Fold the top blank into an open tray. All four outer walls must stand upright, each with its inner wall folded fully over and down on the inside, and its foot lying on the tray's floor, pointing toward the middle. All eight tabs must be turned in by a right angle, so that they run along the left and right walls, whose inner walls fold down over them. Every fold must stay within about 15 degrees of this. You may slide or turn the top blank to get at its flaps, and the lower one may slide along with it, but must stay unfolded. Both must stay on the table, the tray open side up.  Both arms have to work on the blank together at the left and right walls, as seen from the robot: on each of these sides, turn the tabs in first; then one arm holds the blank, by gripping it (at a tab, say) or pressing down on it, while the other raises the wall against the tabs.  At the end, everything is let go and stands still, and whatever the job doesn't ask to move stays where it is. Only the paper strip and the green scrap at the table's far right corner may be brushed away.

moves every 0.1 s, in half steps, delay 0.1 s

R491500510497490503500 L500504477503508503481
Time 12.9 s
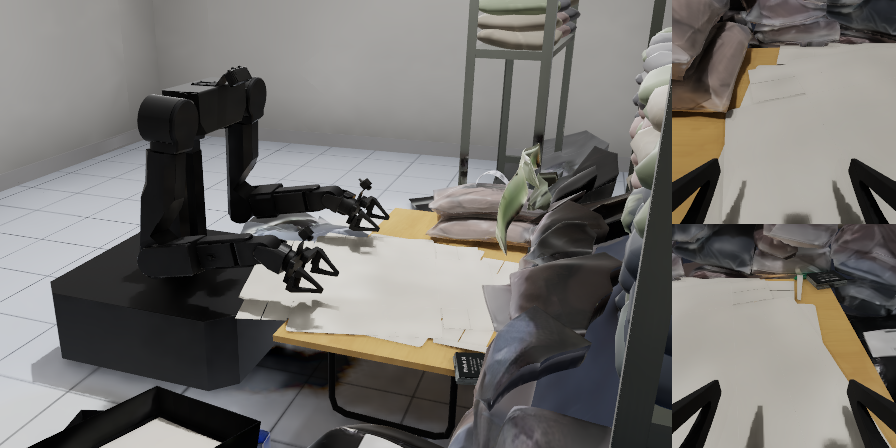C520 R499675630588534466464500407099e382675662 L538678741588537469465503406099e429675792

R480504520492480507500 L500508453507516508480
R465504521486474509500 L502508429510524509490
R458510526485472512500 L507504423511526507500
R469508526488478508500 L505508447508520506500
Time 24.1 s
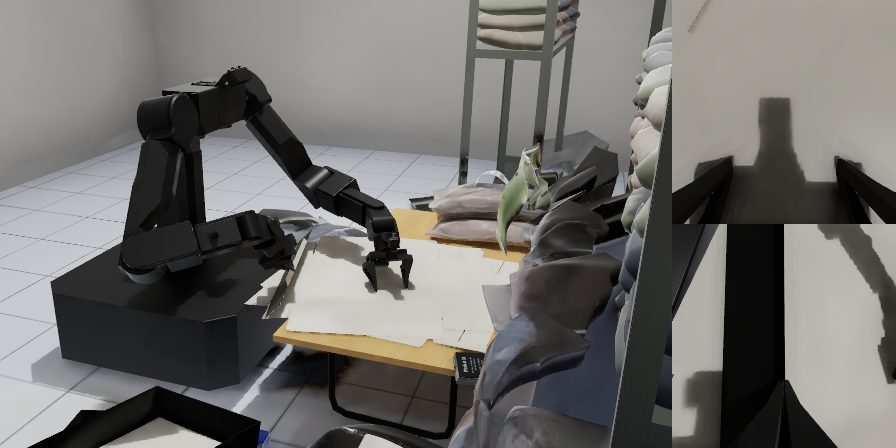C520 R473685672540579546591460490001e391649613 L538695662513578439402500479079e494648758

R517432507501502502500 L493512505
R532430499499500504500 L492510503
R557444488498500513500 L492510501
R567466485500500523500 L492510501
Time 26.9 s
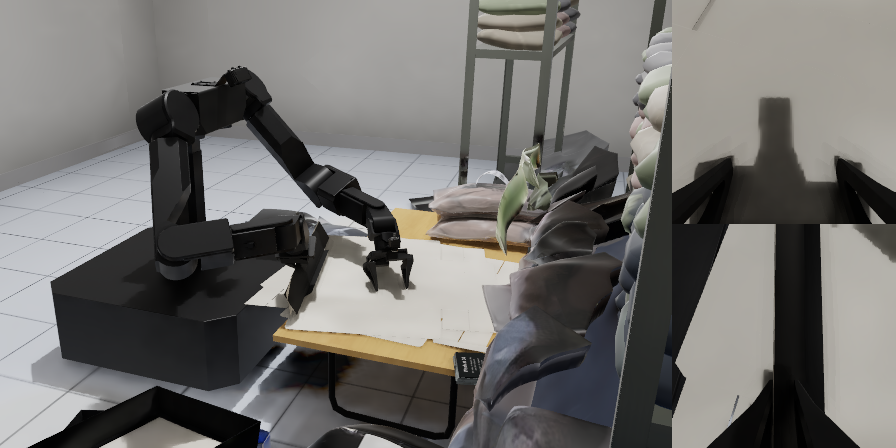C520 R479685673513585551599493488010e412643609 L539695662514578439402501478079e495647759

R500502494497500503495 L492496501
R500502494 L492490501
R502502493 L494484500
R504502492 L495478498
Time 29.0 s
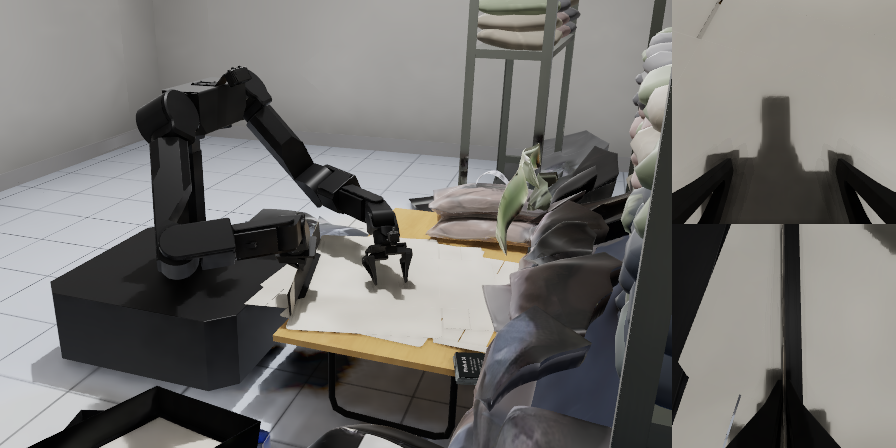C520 R479686673511586550599494488003e412642609 L538691664514579440402500478079e495647761

R485498516500506500498 L499486498
R472494533500510500498 L499474498
R449494560502510499498 L501462496
R442494580506510498498 L504460499
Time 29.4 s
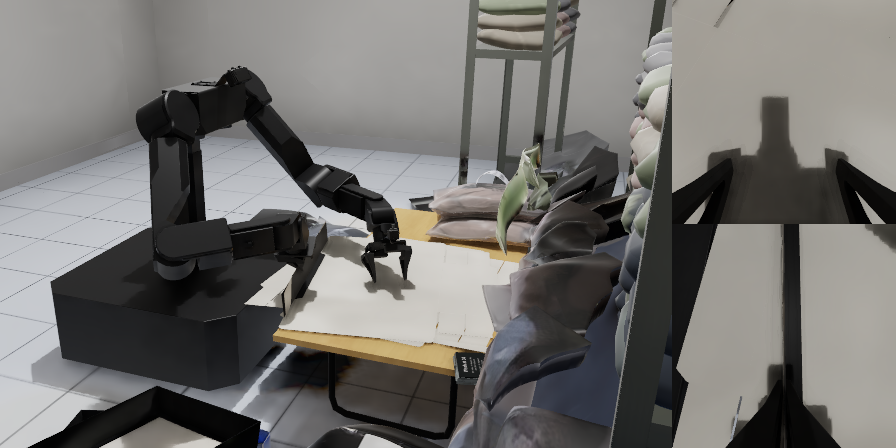C520 R478686674515587547598494479003e410643609 L537689663513579440402500478079e495647761

R447494576506504498498 L504466501
R461492580506510498498 L507460508
R477490591507520495498 L509452518
R481488602509522495498 L515452537
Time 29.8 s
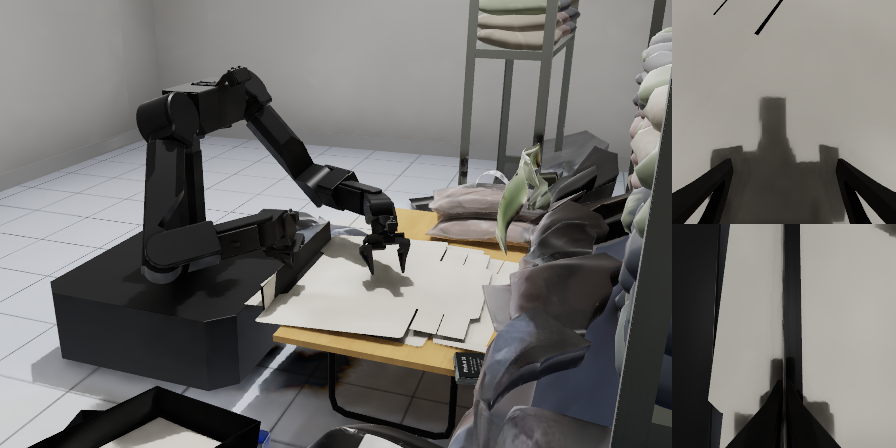C520 R472687683520588543594494466003e403649614 L536683663511579440402498479079e495647762

R486482598509524497498 L519460553
R499478592509524495498 L518476564
R502480590509526495498e500550570 L513488567499498498500
R506480589511526494498e505546573 L507500568
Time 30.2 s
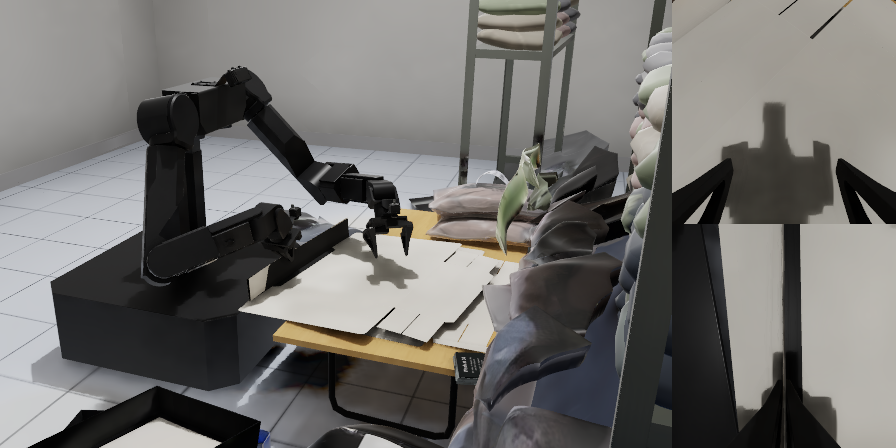C520 R472688695530588537584494446003e400661626 L538675671513578439402500479079e496647769

R502482590509522495498 L509502567499500498500
R505482592509526497498 L509498561
R509482592510526499498 L510498558
R516482586510526499498e514536593 L508500552
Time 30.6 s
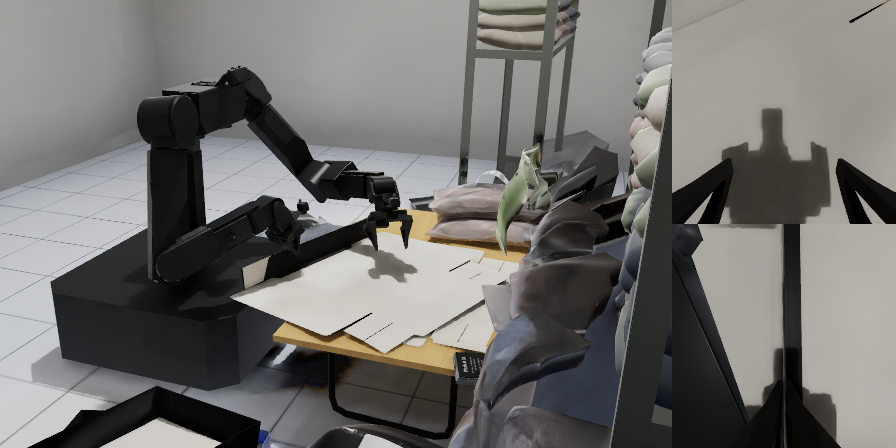C520 R475687707539588528570492429003e401669641 L539674682513577438402499479079e495648779

R520484580509526497498e518528591 L507500549499498498500
R522486573508524497498 L505502545
R521486571510524499498 L505504543
R518488562508518499498 L506502534
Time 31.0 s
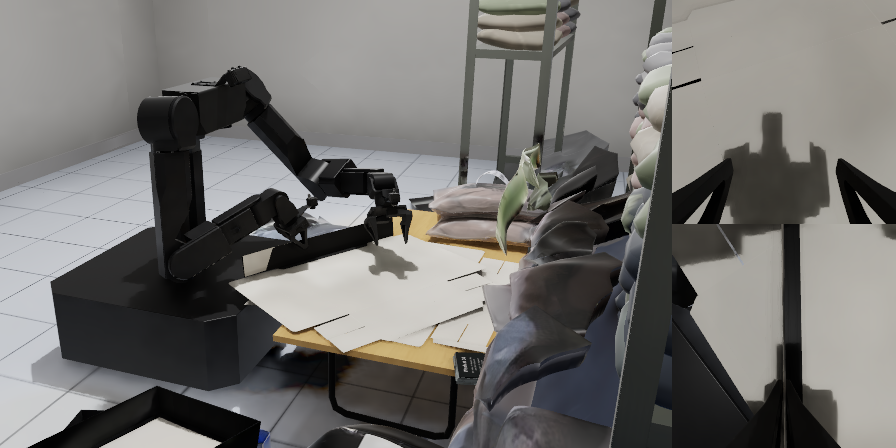C520 R480687717545587520553492415003e403674657 L540674690514577437402500479079e494649786

R514488552506514500498 L507502531
R506486536506508498528 L504502522
R499482528506500498528 L503504514
R495472517506498498520 L501504508
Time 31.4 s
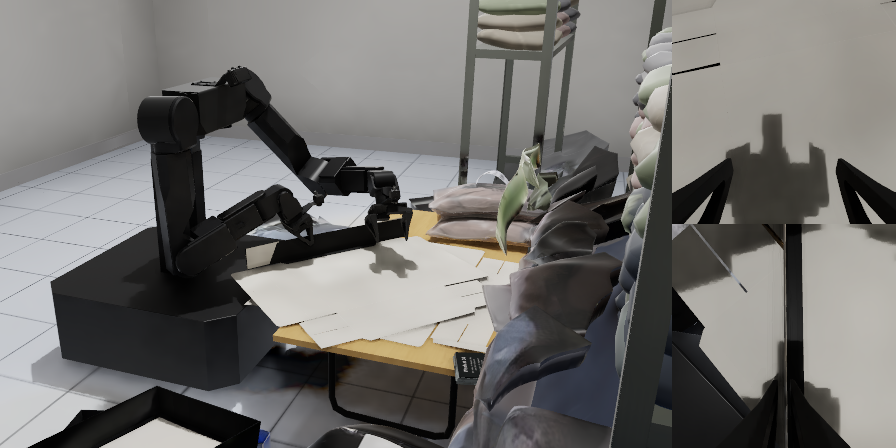C520 R483687723546587517545493411018e405676667 L541673694514576437402500479079e493648789

R499464515505500496500 L501506508
R504458518506500494500 L501504508
R505454520508498493500 L501506508
R504454518508498493500 L503504508
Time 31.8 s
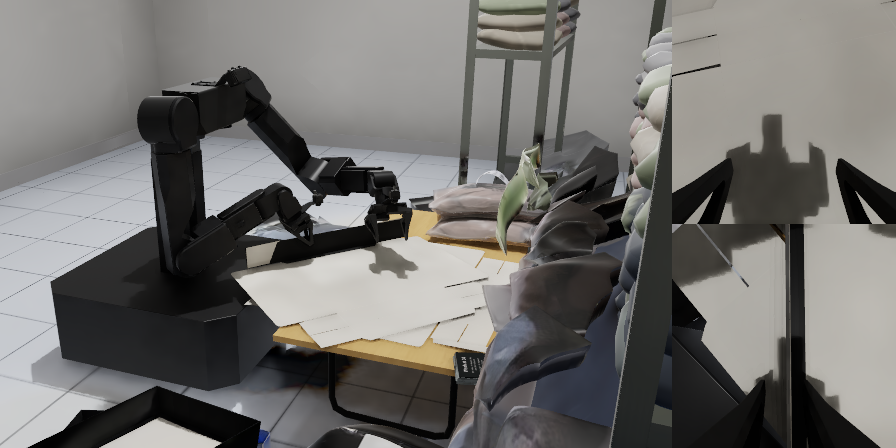C520 R482686722544588516545494411029e405676667 L540673694514576437402500479079e493649789

R508454516508500493500 L502504506
R510452516507500491500e525498504
R510456516507498491500e524498502
R505464515506496492500
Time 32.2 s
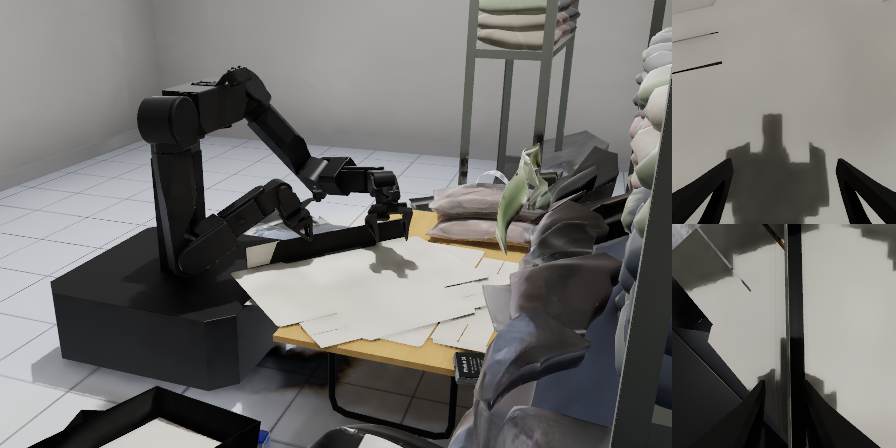C520 R482683723545588516544494411029e407676668 L541673694514577437402500478079e493648790

R502476512505498496500
R500478513505498496500
R503476514506500494500
R503476514506498494500
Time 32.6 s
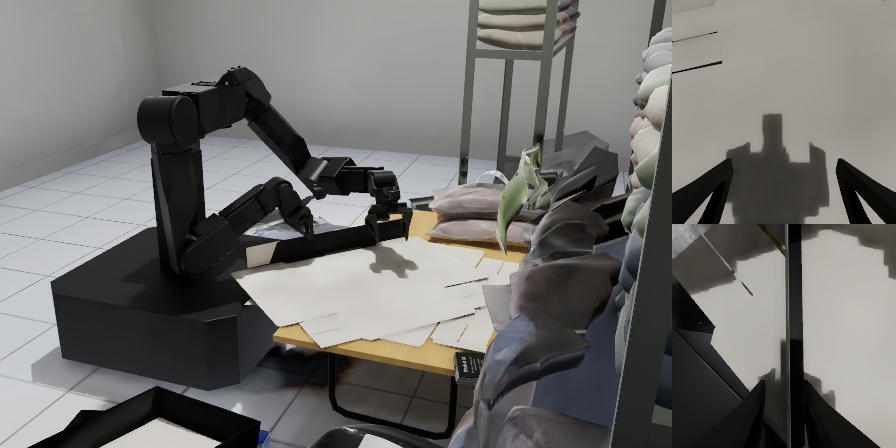C520 R482681723545588517545494411029e408676667 L541673695514577437402500478079e493648790

R502482512505498496500
R501486510
R502492506
R501494504
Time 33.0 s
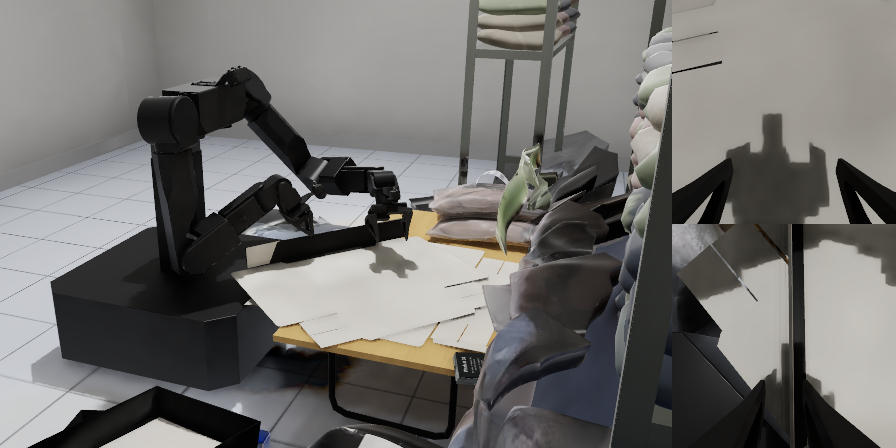C520 R482679724547587519545495411029e408676668 L541673695514577437402500478079e493648790

hold
hold
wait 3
R499474498507500491540 L492502496
R501450497517500483540 L483506493
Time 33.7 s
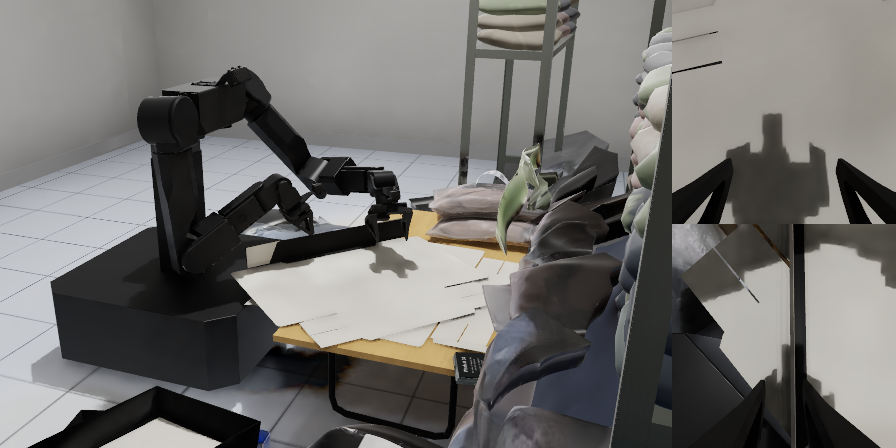C520 R483678725548586520545496411036e408676667 L541674695514577437402500478079e493649790

R497458463518500485540 L475508490
R493484428512502492537 L474504486
R495506402501506497525 L478500485
R495510408500506500510 L474502482
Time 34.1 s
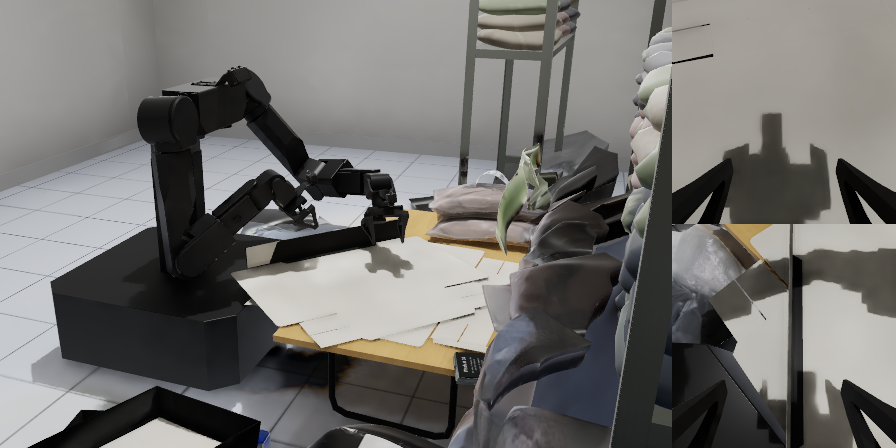C520 R482670720554578532548503412094e405675661 L538676695514577438403499477079e491650791

R497510414502504499500 L469504479
R496516406e467472408 L464506477
R497520401498506501500e468466403 L463504473
R500514404 L463504473
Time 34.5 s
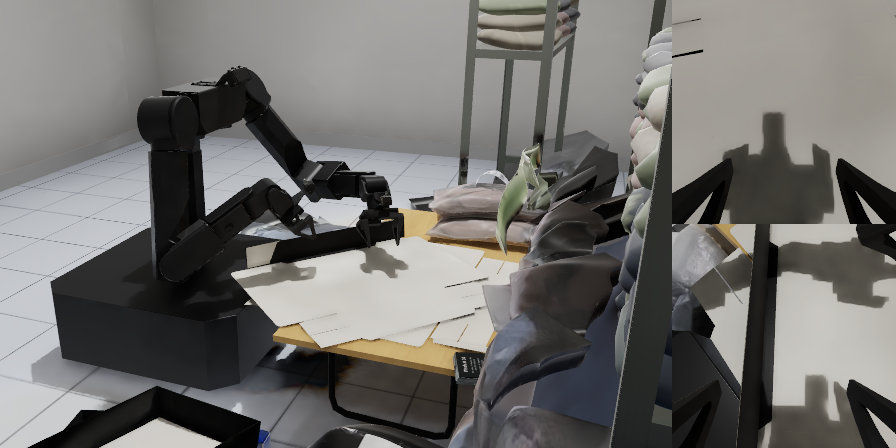C520 R481672707554576535548507412099e399671646 L534678694514577438403500477079e489652791

R501514402498506501500 L460504472
R510512407 L460504472
R519516404494504502500 L460504472
R526518406495504504500 L461504474
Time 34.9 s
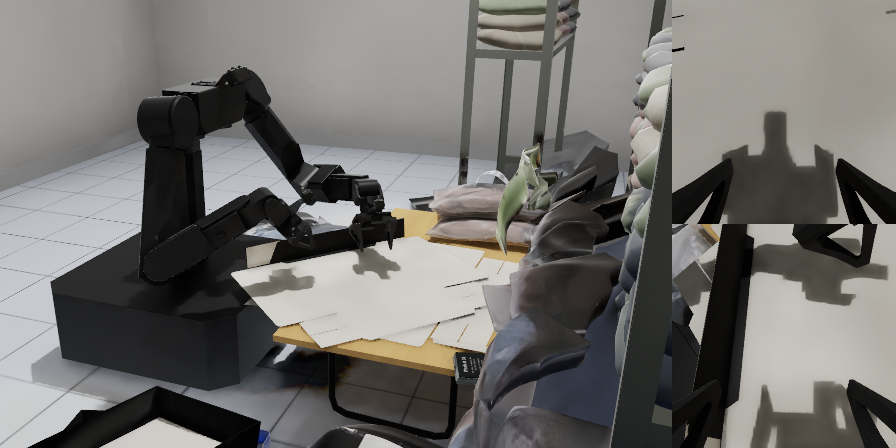C520 R481673693554575538548509413099e394665632 L529680692514577438403500477079e486655790

R533520401496506506500 L458506472
R536522404496506506500e507458442 L460504472
R540522403494508506500 L460502472
R536522404493506509500 L461502474
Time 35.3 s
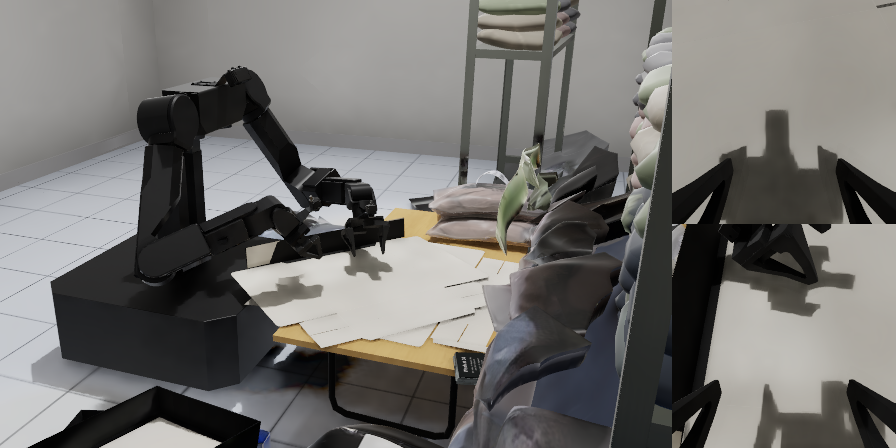C520 R487675679553576539548511413099e395658623 L524682690514578439403500477079e483658789

R539520406494506506500 L459504474
R539518406496506506500 L458504472
R537520402496506508500 L460502472
R537520402496508508500 L462502471
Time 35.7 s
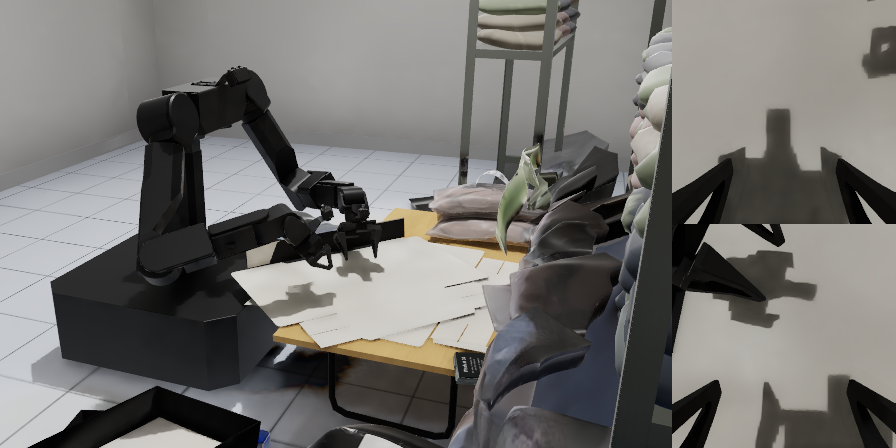C520 R494677667550577539549513414099e399652616 L518685688514578439403500477079e480660788

R537518400496508508500 L463502475
R538518404496506506500 L463502475
R541518400496508506500 L463500475
R538518404496508508500 L463500475
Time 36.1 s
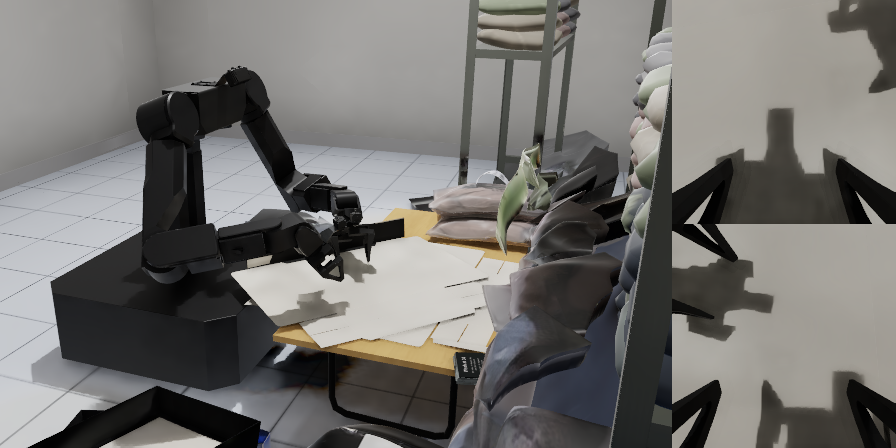C520 R501679654547579540549514414099e404647611 L514687686514578439403500477079e477662787

R540518405496508506500 L466500476
R544518410498508505500 L468502475
R543518412498510505500 L470502477
R545520418499508504500 L473504478
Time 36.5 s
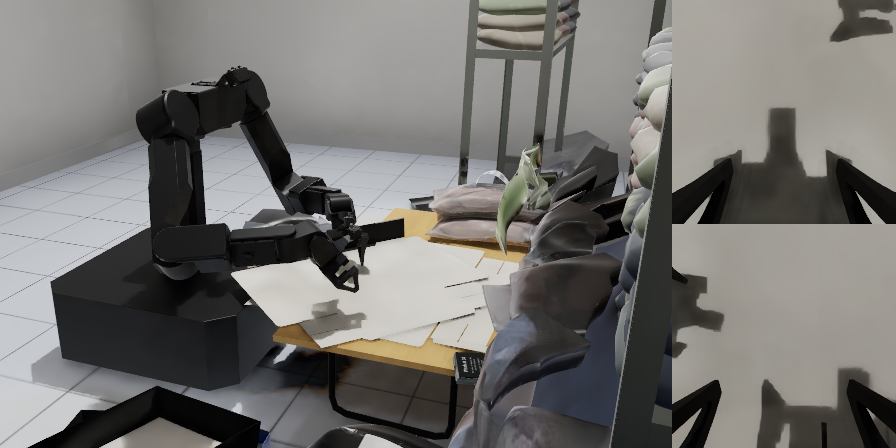C520 R510679640548579538547513413099e411643609 L509689685514578439403500477079e474664787

R544524427499506504500 L476506479
R547524428499508504500 L478506480
R545524431499506504500 L483508483
R544526427498506505500 L488512485
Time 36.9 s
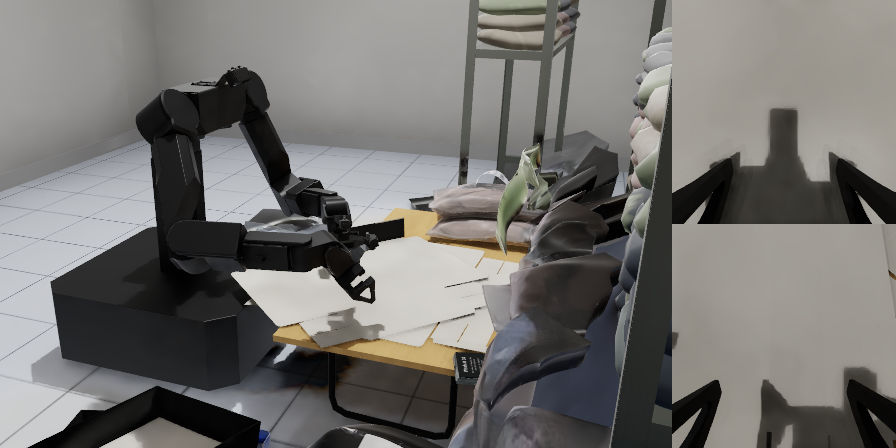C520 R520681628548579538547513413099e420638608 L507691683514577438403500478079e473665786

R543526425498508507500 L491514486
R539530431500506506500 L492518488
R533532437500506506500 L490518489
R523534445501508508500 L490514489
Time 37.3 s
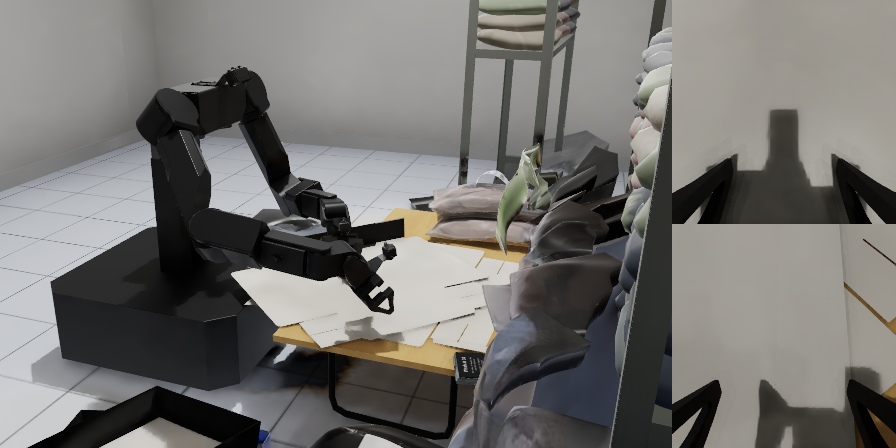C520 R530683617549579538547513413099e432631608 L506693683515577437403500477079e472665786

R509528461500508506500 L492508488
R497534473498506507500 L492512488
R490540484498502505500 L492514488
R493538487 L492518488
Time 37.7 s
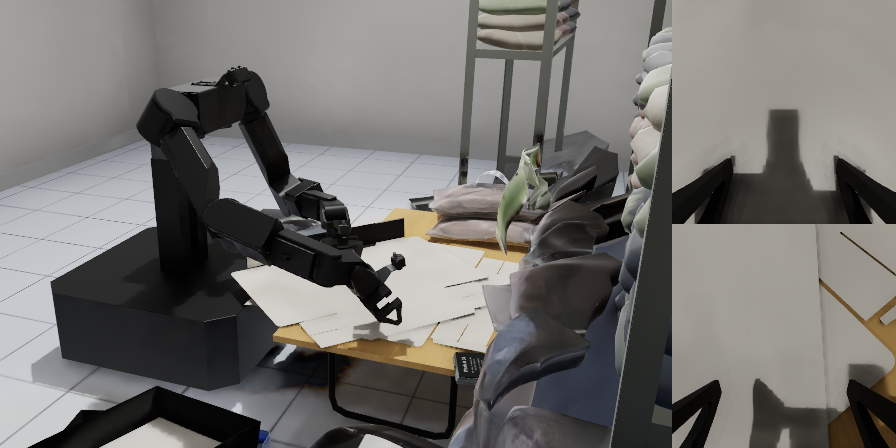C520 R533687612549579537545513412099e440626610 L506694683515577437403500477079e472665786

R494530489 L490516489
R496524489 L490514491
R494522489 L490514491
R493524492 L490514491
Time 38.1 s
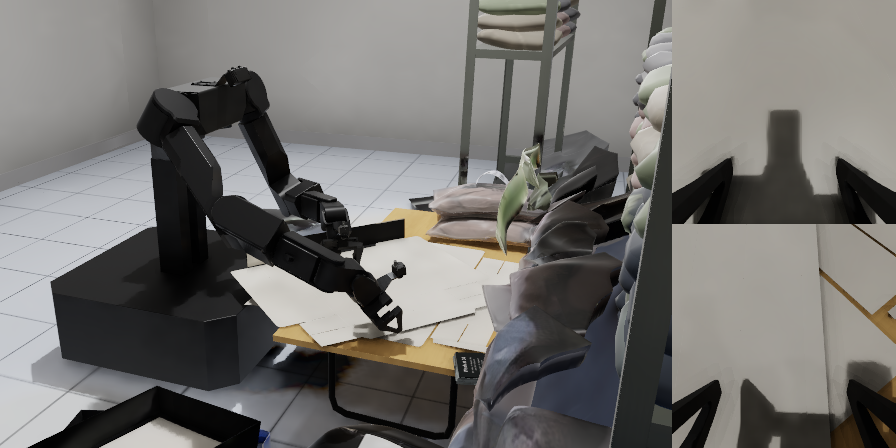C520 R534691612549579537545513411099e444625612 L507695683515576437403501478079e472665786

R491524493 L488514491
R491522493 L488514491
R493514492 L490514491
R493510492 L490514495
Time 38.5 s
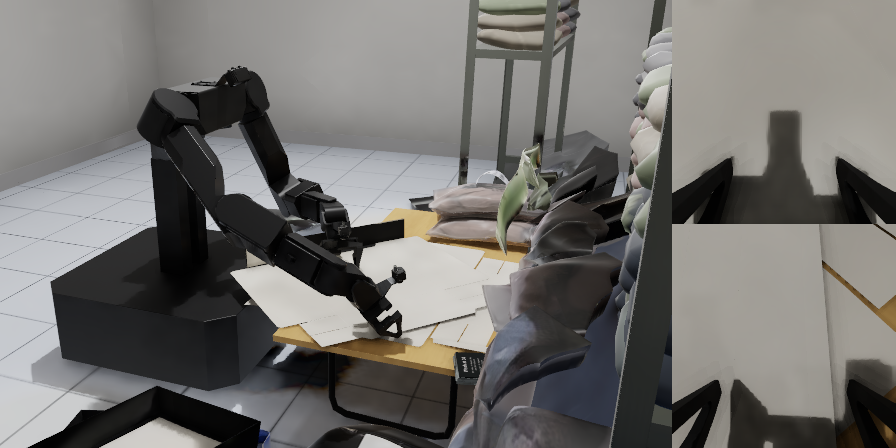C520 R534694612549579537544514411099e446624613 L506695682515576436403501478079e472665786

R493508492 L494514500
R494508494 L494514500
R494508494 L494514500
R494508494 L494512500
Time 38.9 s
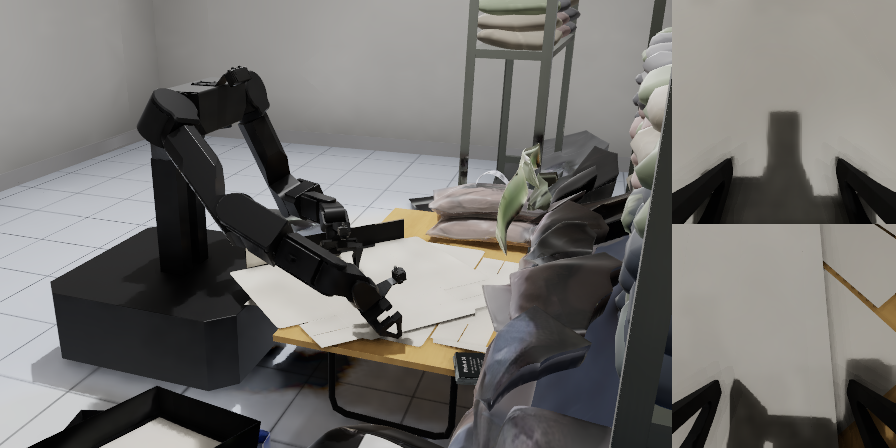C520 R534694611549579536544514411099e446624613 L506695681515575436403501478079e472666785

R494508494 L494512500
R494506494 L494512500
R494506496 L494512500
R494506496 L494514500
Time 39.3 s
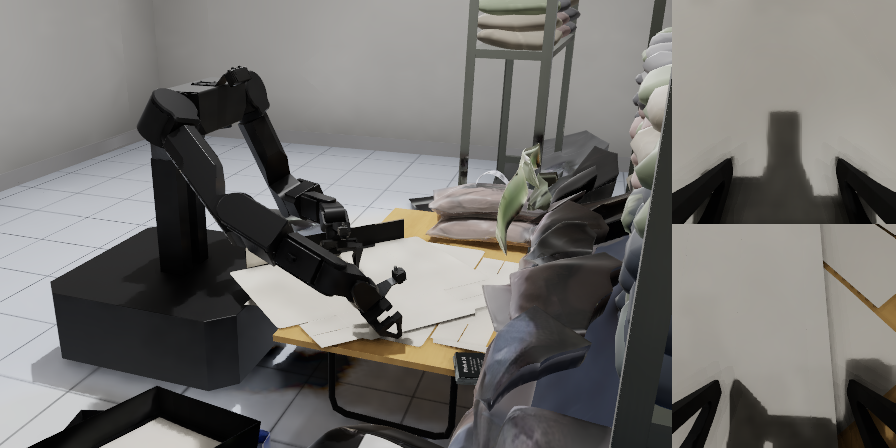C520 R534694611549579537544514411099e446624613 L506695681515575436403501478079e472666785

R494506496 L494512500
R494506496 L494512500
R497504497 L494512500
R497504497 L494512500
R497504497 L494512500
R497504497 L494512500
R497504497 L494512500
R497504497 L494512500
R497502497 L494512500
R497502499 L494512500
L494512500
L494512500
L494512500
L494512500
R498506501 L494512500
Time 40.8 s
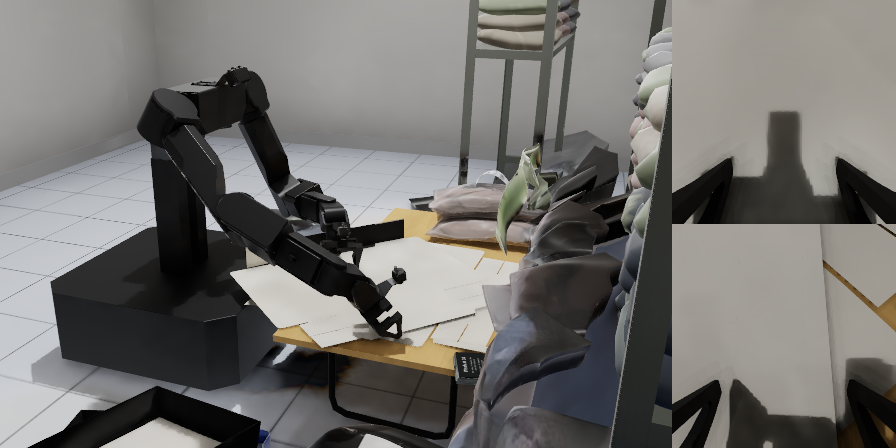C520 R534694611548580536544514411099e446624613 L506695681515575436403501478079e472666785

R498510501 L494512500
R498510501 L494512500
R496510499 L494512500
R496510499 L494512500
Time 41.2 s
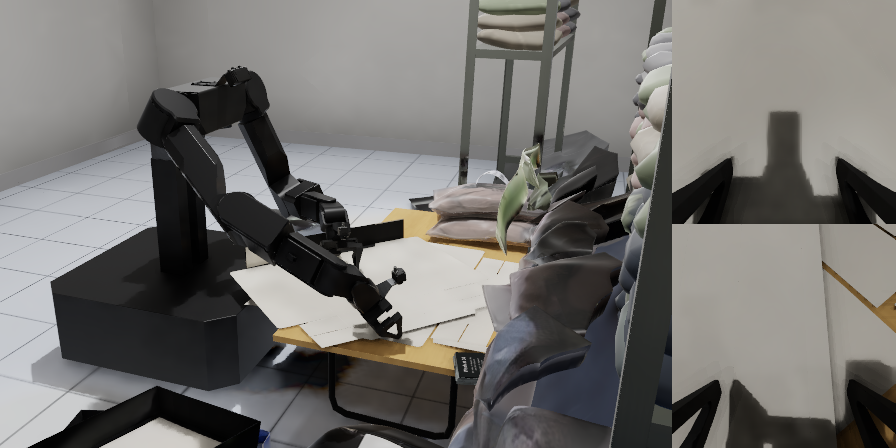C520 R534694611549579537545513411099e447623613 L506695681515575436403500478079e472666785

R496510499 L494512500
R496510499 L494512502
R496510499 L494512502
R496510499 L494512502
R496510499 L494512502
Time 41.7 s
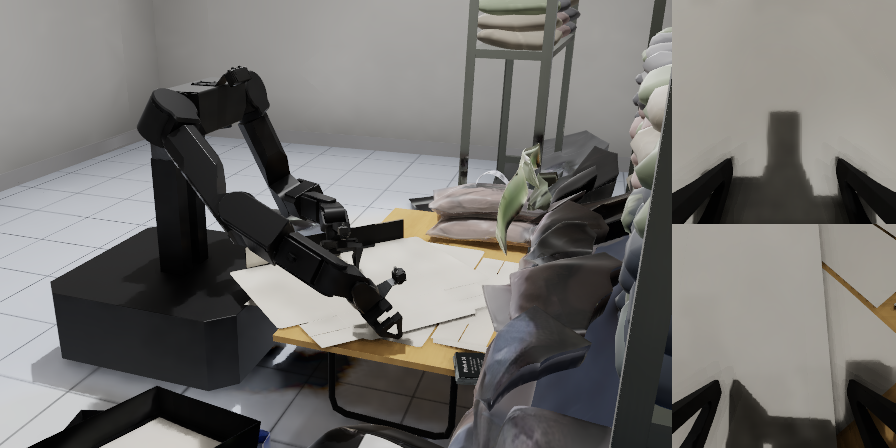C520 R534694611549579537545513411099e447623613 L506695681515575436403500478079e472666785

R496510499 L494512502
R496510499 L494512502
R496510499 L494512502
R496510499 L494512502
R496510499 L494512502
R489508510 L494512502
R485506522 L494512502
R481506530 L494512502
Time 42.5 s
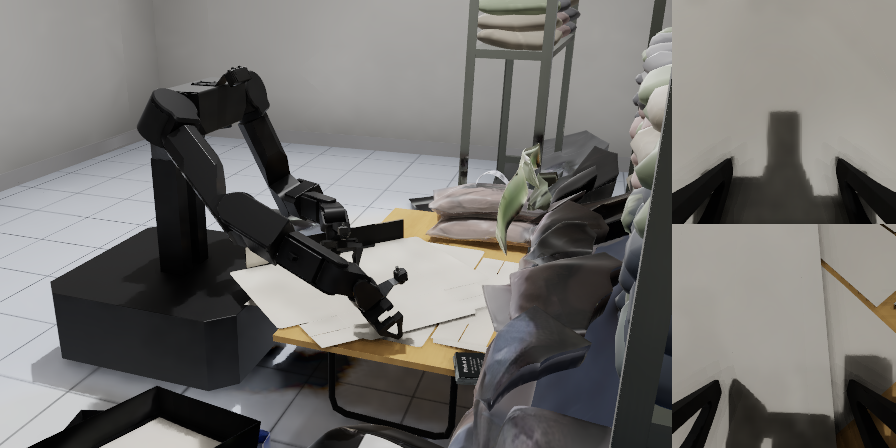C520 R534694611548581534543513410099e446624613 L506695681515575436403500478079e472666785

R481504530504494499500 L494512502
R489502527 L494512502
R492502524 L494512502
R495500521 L494512502
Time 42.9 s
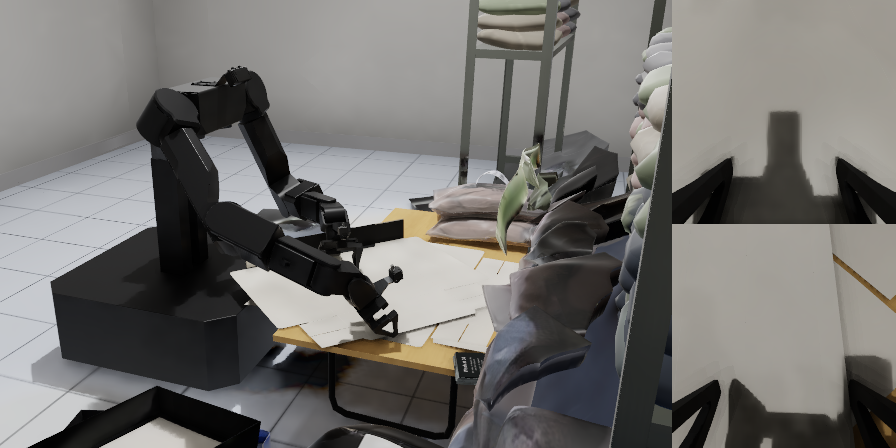C520 R532694613548581534543513410100e440629611 L506695681515575436403500478079e472666785

R496500518 L494512502
R497498520 L494512502
R495496521 L494512502
R494494524 L494512502
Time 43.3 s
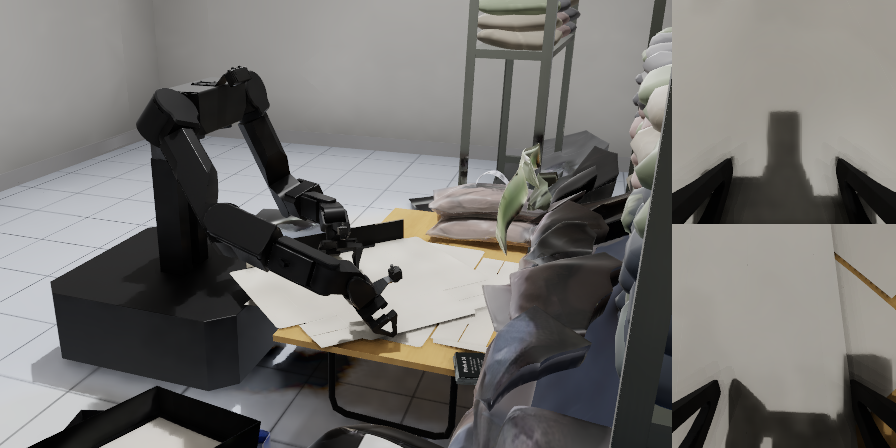C520 R531694613548581534542513410100e439630611 L506695681515575436402500478079e472666785

R495492527503496497500 L494512502
R496488531503496497500 L494512502
R496484537505494496500 L496512501
R500470542504492494500 L497512503
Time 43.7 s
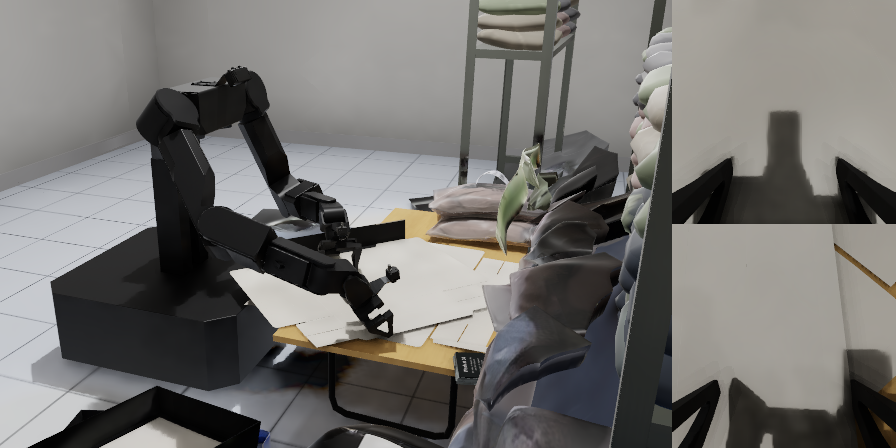C520 R529694613547582532539513409101e435631610 L505695681514575436402501479079e472666785

R502460548506490492500 L497512503
R502454554506488492500 L499512504
R501456557506490494500 L499512504
R511470536504490492500 L499512503
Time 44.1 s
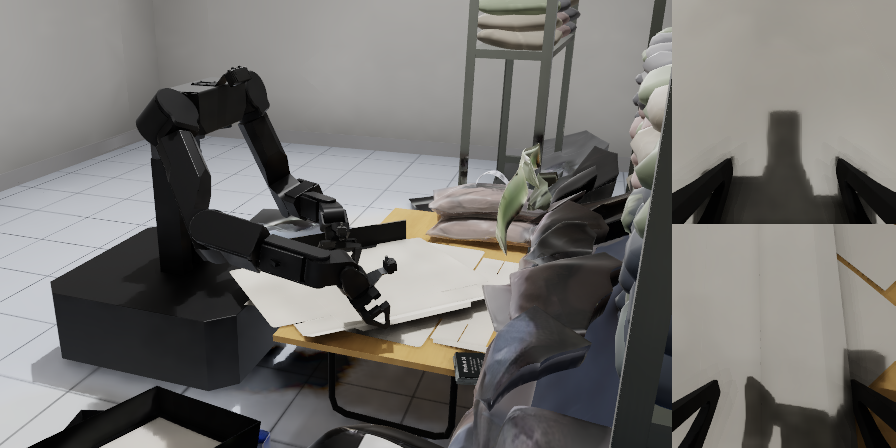C520 R527689616546582533540514409101e431633609 L505695681514575436402501479079e472666785

R524476502503492490500 L499512504
R527504486502498493500 L499512504
R528528490 L499512504
R515526514503498497490 L499512504
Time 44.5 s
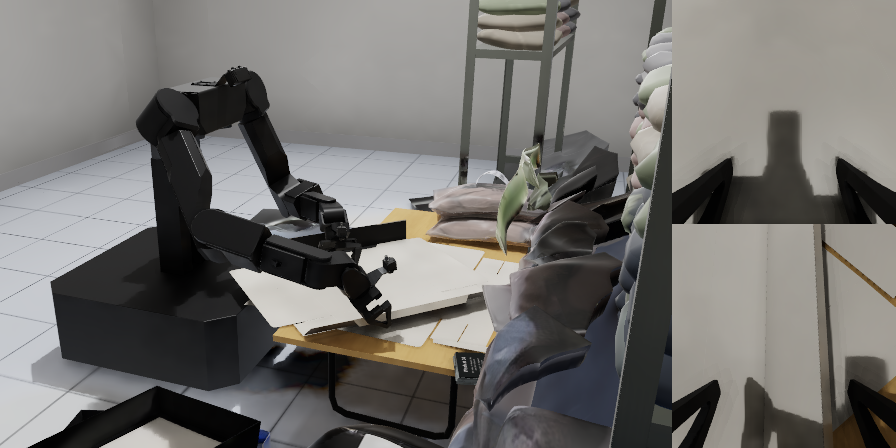C520 R528691615547581534542513410100e433632609 L505695681514575436402501479079e472666785

R509508520502498499490 L499512503
R511466526513496500480 L499512504
R509444531525494506485 L499512504
R511438530522498503478 L499512504
